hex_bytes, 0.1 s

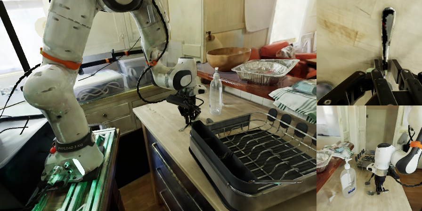R 112 497 791, 0 100 0, -69 0 72, 25. Camera 509, -5 43 90, 99 11 0

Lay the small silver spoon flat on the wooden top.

800800800800800800FFB
